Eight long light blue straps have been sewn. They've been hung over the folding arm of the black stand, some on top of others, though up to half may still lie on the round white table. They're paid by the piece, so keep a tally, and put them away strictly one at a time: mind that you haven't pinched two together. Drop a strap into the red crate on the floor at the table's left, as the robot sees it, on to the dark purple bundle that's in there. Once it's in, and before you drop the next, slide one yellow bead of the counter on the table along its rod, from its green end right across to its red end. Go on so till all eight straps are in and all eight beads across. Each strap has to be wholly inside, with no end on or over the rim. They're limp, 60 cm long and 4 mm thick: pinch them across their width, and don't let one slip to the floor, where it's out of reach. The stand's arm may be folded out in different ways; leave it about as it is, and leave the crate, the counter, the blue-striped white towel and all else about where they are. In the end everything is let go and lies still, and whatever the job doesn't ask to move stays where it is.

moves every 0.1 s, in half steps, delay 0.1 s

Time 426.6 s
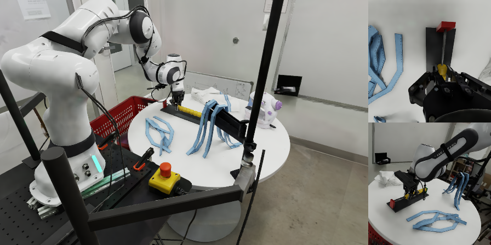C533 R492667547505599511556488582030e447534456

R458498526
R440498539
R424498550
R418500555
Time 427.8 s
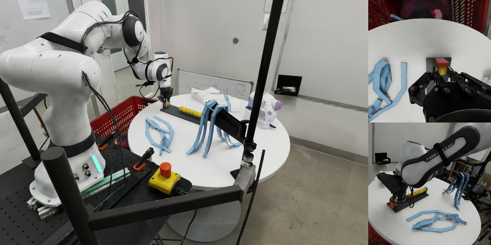C533 R474667559505599512555487582030e437539460

R497500507
R497500507
R497500507
R497498507
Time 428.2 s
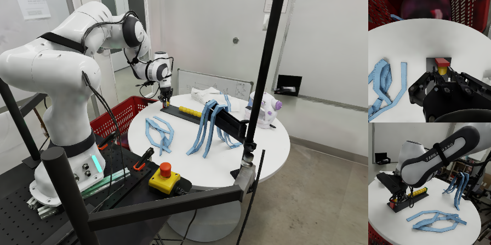C533 R473667560505599511555488582030e437539460

R499498504
R499498504
R499498504
R499498504
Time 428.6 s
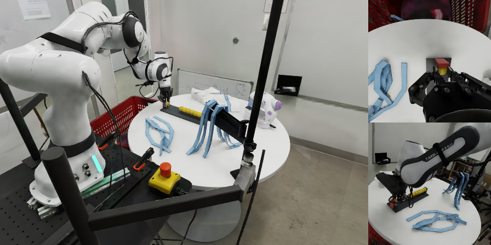C533 R473667560505599511556488582030e437539460

R499496504500500500514
R499494504500500500507
R499474504502500500507
R500460498
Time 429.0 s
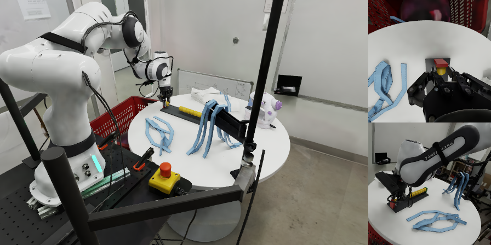C533 R473667560505599511557488581037e437539460

R503426493
R501390494500494500500
R503346491498486500500
R503318483498480498500
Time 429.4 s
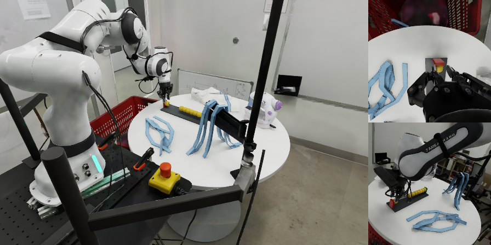C533 R473658563505599512558488581037e436534459

R502310467494472499500
R500316453491466497500
R505326438489460498500
R511336427489458496500
